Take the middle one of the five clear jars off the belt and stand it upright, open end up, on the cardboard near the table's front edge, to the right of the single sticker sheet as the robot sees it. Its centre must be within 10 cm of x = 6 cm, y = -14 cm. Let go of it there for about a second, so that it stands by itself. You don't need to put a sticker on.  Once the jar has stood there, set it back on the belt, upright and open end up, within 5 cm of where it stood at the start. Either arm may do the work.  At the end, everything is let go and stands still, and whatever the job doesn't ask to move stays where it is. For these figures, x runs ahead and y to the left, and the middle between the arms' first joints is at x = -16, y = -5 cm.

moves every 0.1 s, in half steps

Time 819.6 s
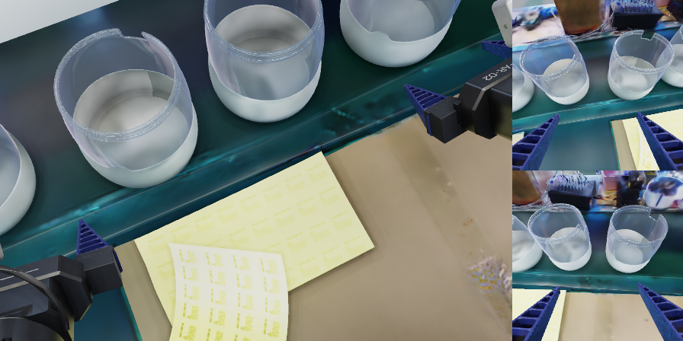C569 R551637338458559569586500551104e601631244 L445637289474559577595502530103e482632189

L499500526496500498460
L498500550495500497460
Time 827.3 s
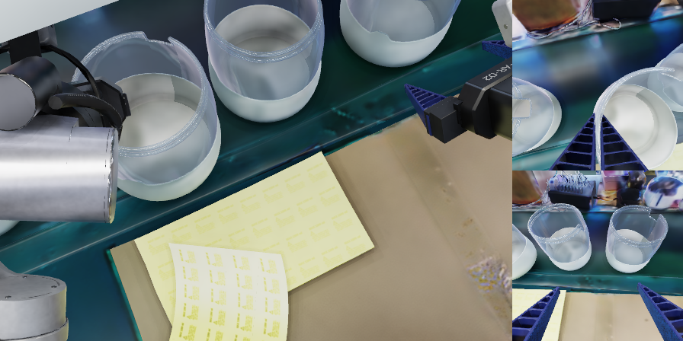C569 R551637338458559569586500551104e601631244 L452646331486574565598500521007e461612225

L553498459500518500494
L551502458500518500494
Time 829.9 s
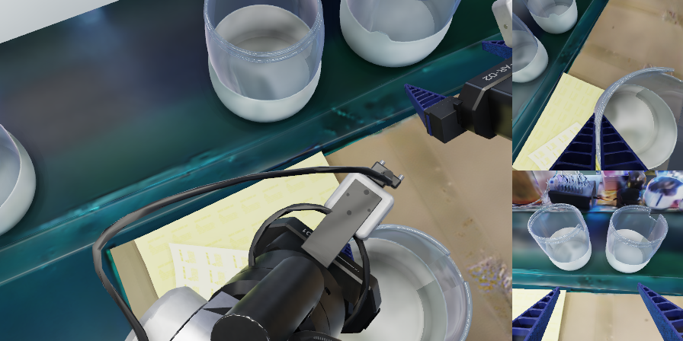C569 R551637338458559569586500551104e601631244 L525648290542575552577501437007e466624207

L535516481499506497494
L530522483
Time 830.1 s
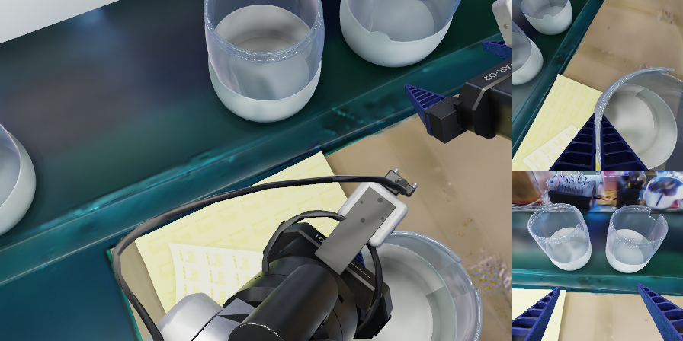C569 R551637338458559569586500551104e601631244 L527650289543574552577501436007e467625206

L529522481498504499494
L526516483
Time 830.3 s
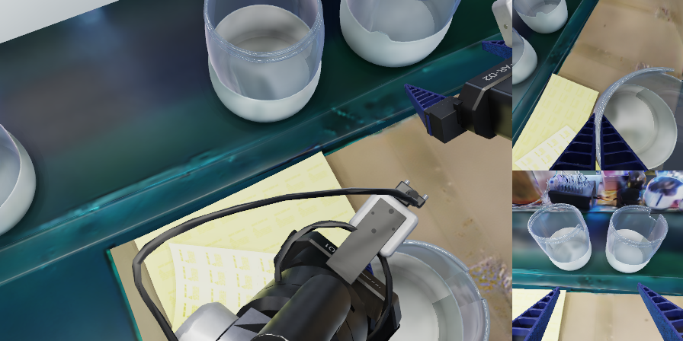C569 R551637338458559569586500551104e601631244 L529651288543575551576500435007e468626205

L519514487
L516510490
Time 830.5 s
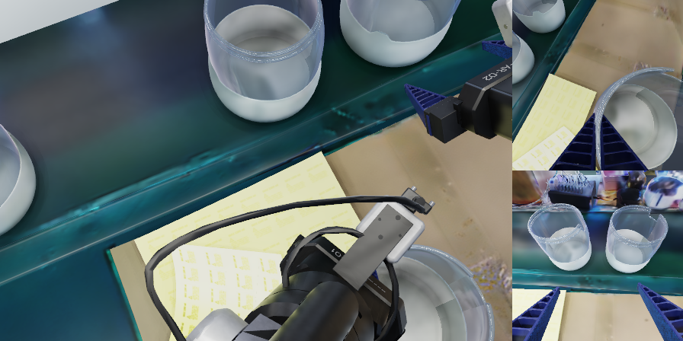C569 R551637338458559569586500551104e601631244 L531653287543575551576501435007e469626204

L513510491
L512512493
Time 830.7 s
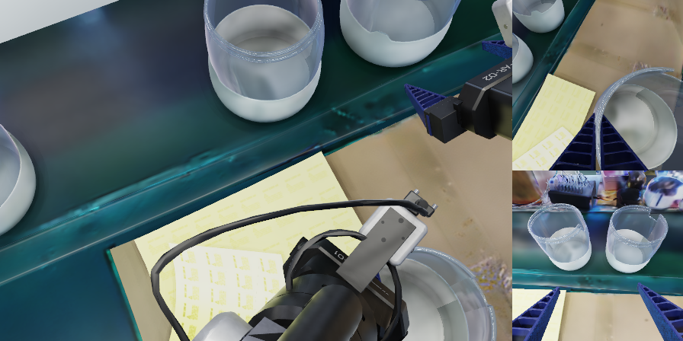C569 R551637338458559569586500551104e601631244 L531653286543574551576501435007e469626204

L511514492e494498495
L508514493e493498497
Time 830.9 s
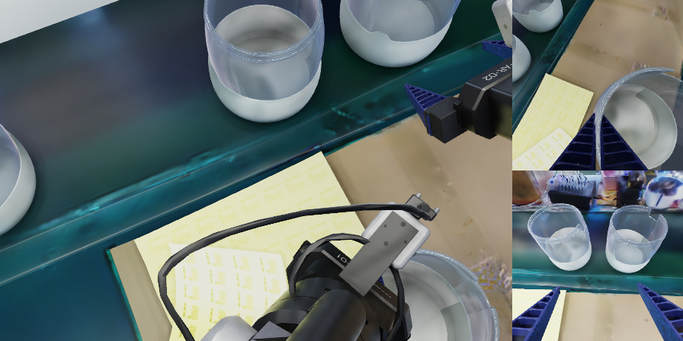C569 R551637338458559569586500551104e601631244 L532654286543574551576500435007e468626203

L504514495
L506512496
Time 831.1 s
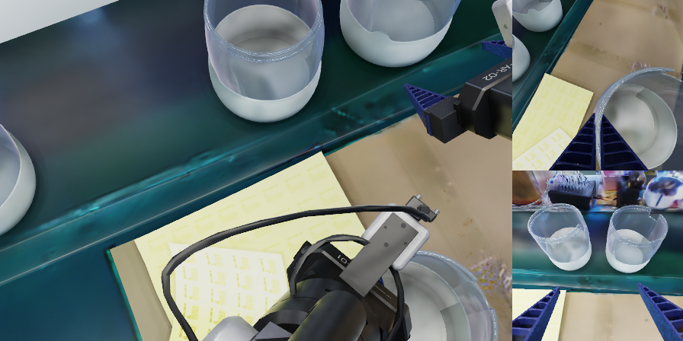C569 R551637338458559569586500551104e601631244 L532655286543574551576500435007e468626203

L504510495
L503508493
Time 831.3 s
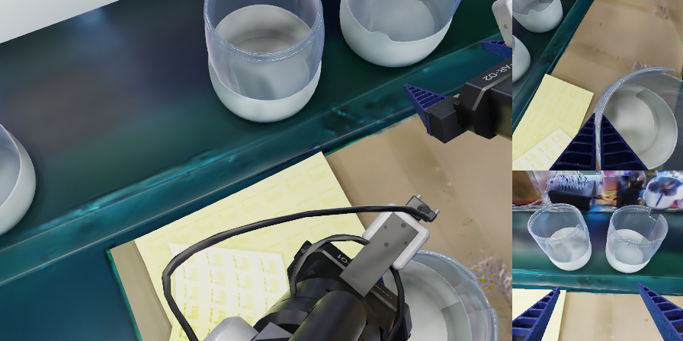C569 R551637338458559569586500551104e601631244 L532655286543574551576501435007e468626203

L503508493
L503508493
L503508493
L503508493
L503508493
L503508493
L503508493498502499536
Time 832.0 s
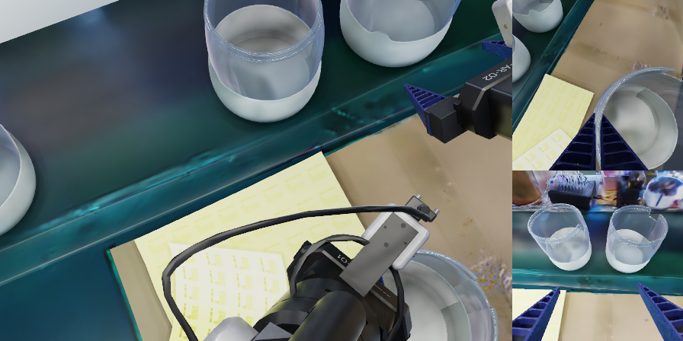C569 R551637338458559569586500551104e601631244 L532655286544574551576500435012e468626203

L503508493498502499536
L500508496497502501526
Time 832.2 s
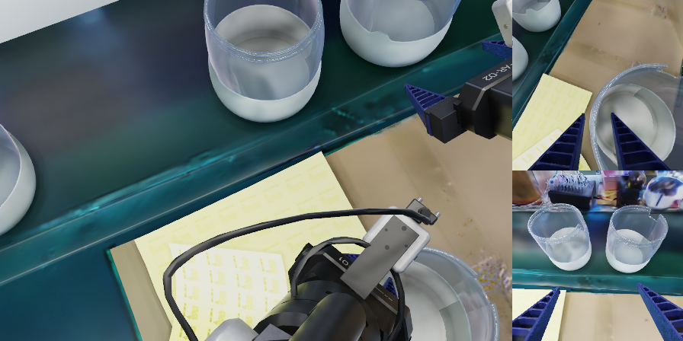C569 R551637338458559569586500551104e601631244 L533656286544574551575500434039e468626203

L501504498497502501506
hold
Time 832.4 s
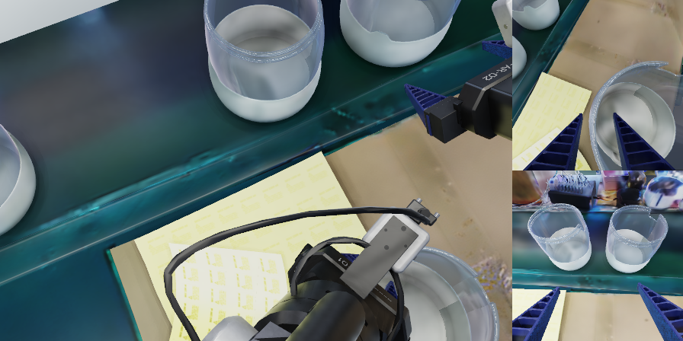C569 R551637338458559569586500551104e601631244 L533656285544575550575500434042e468626203

hold
hold
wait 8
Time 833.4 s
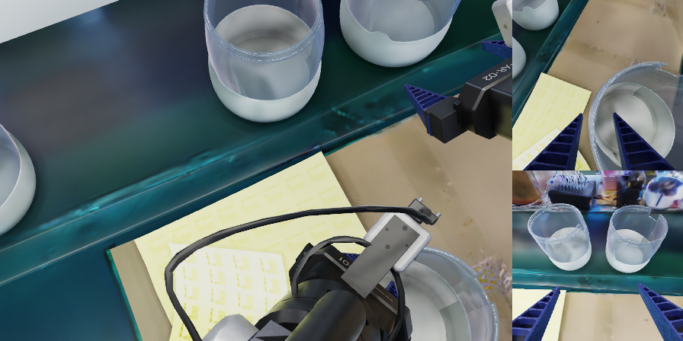C569 R551637338458559569586500551104e601631244 L533656285544575550575500434042e468626203

L498500499500500500460
L498500499500500500460
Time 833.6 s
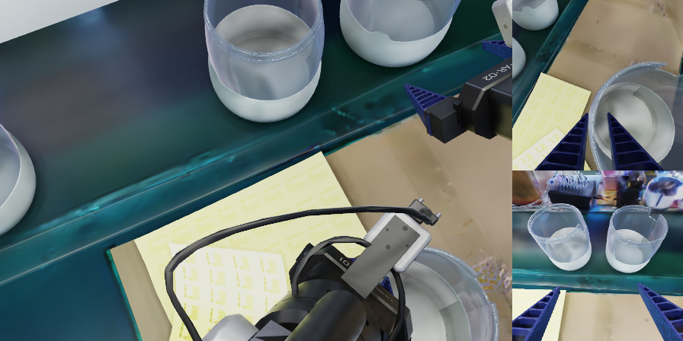C569 R551637338458559569586500551104e601631244 L533656285544575550575500434017e468626203

L499500502500498500474
L501500498500500500493
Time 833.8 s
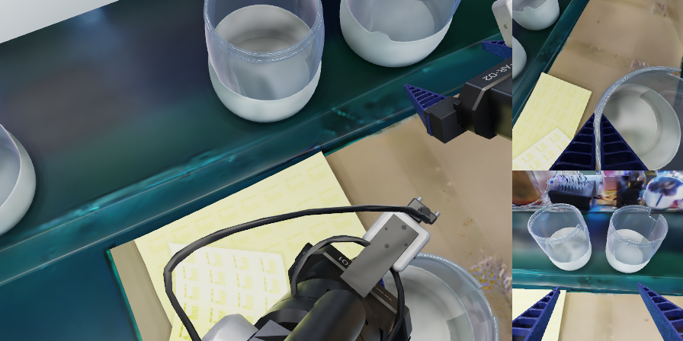C569 R551637338458559569586500551104e601631244 L533656286544575550575500434007e468626203

L500500500500500500494
L500500500500500500494
L500500500500500500494
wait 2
L500486500
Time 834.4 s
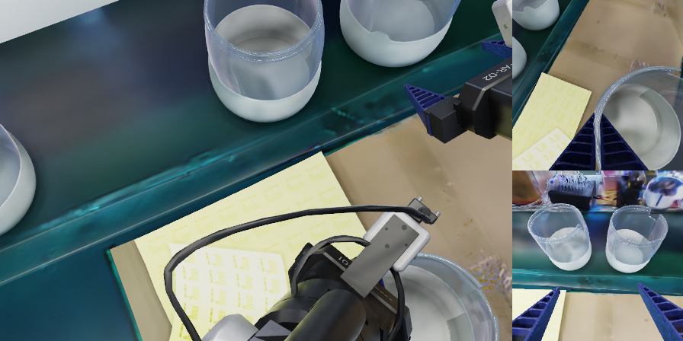C569 R551637338458559569586500551104e601631244 L533656285544575549575499434007e468626204

L499472502
L489442515
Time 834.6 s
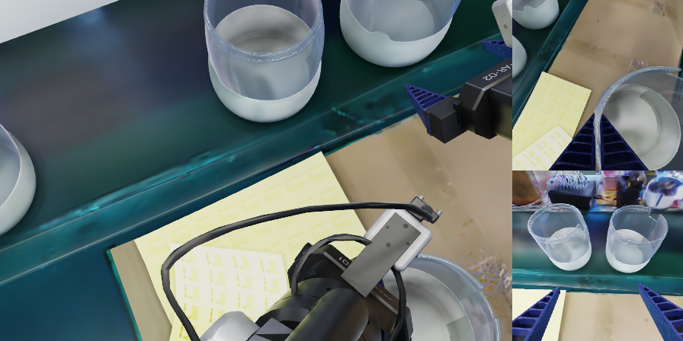C569 R551637338458559569586500551104e601631244 L532653285544576548575499434007e468625206

L477424525
L483446523
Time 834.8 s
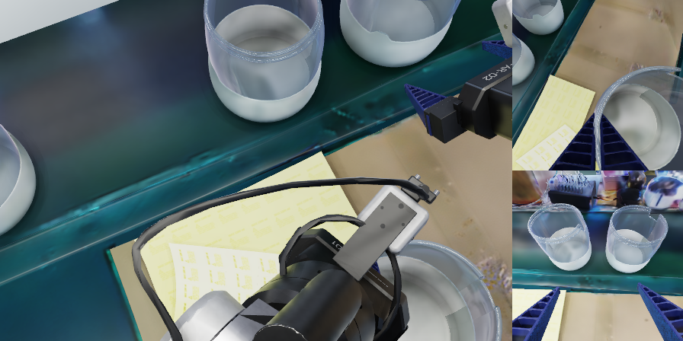C569 R551637338458559569586500551104e601631244 L530646287544575549575499434007e466624209

L497478512
L502496501
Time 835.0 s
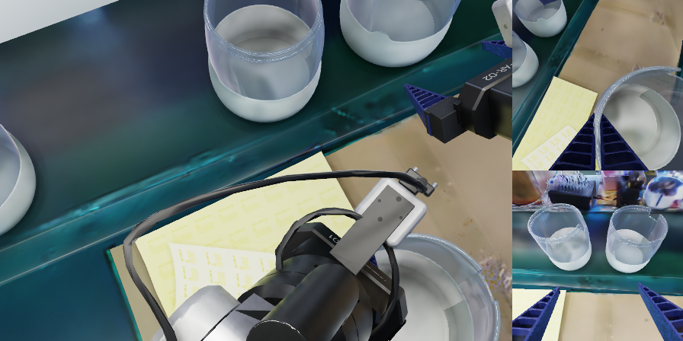C569 R551637338458559569586500551104e601631244 L529646288544575549575499434007e466623210

L504494502
L503494504
L501494503
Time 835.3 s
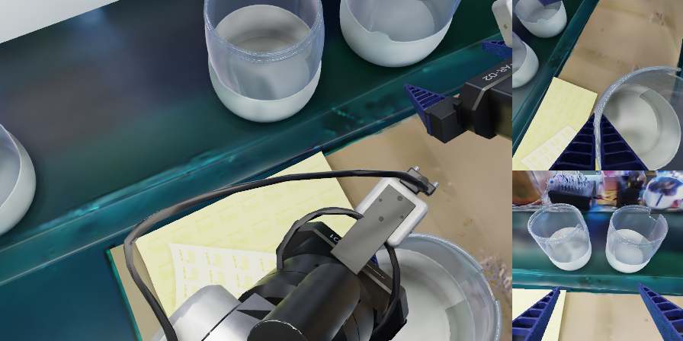C569 R551637338458559569586500551104e601631244 L529645288544575549575500434007e466623210

L502496501
hold
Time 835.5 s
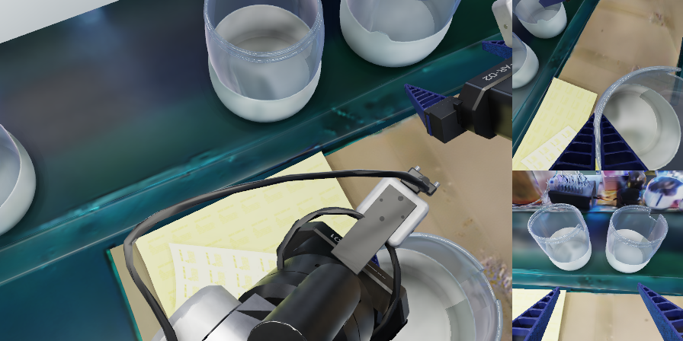C569 R551637338458559569586500551104e601631244 L530645288544575549575500434007e466623210

hold
hold
L477500516501496498494
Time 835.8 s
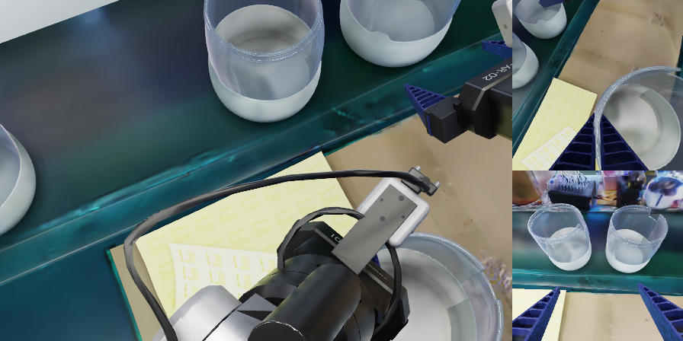C569 R551637338458559569586500551104e601631244 L529645288544574550575499434007e466623210

L457500530501492498494
L438504537499486502494
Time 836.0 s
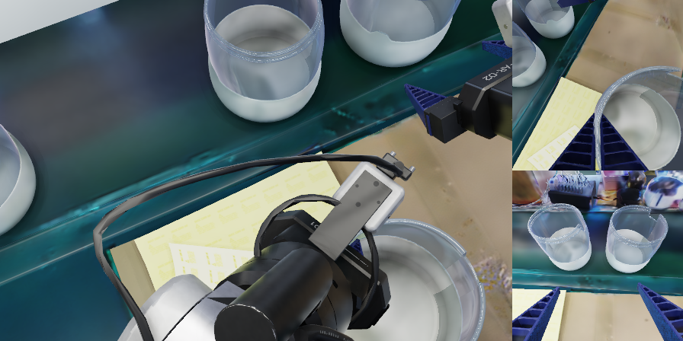C569 R551637338458559569586500551104e601631244 L524645292543574552578499437007e465622210

L438502537499484502494
L442500534500486500494
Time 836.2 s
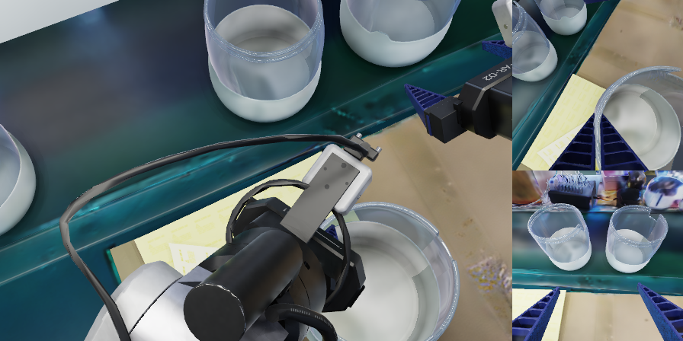C569 R551637338458559569586500551104e601631244 L518645295540574554581499441007e463622210

L440502534500484500494
L435502534500480500494
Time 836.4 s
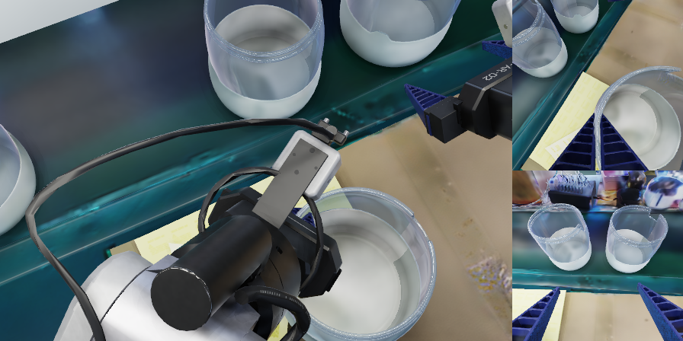C569 R551637338458559569586500551104e601631244 L512645299536574556584499446007e462621210

L433502535500480500494
L456502523500488500494
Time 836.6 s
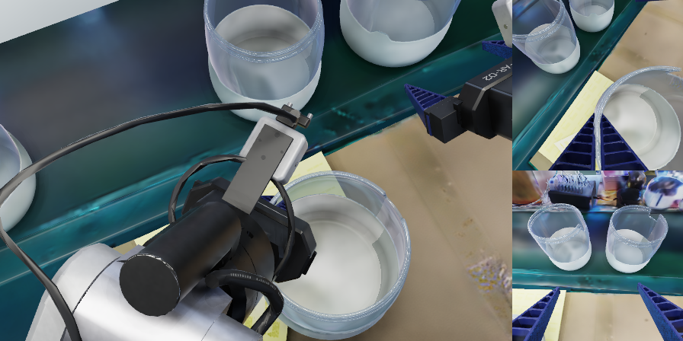C569 R551637338458559569586500551104e601631244 L506645302533574558588499452007e461620210

L454502522499486502494
L442500530500480500494
